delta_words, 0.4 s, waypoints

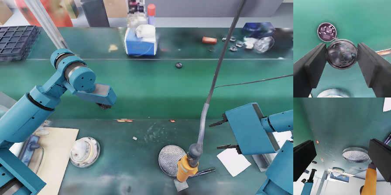R 250 524 143, -52 85 5, 21 19 -96, 72. L -194 544 291, 5 99 11, 98 -2 -22, 39. Camera 617, -2 86 51, 100 2 0

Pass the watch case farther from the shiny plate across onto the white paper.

R left 131 up 19 away 52 tipnear 3 cw 17 tipleft 22 close 11 L right 124 up 15 near 44 tipaway 1 cw 2 tipright 3 close 7
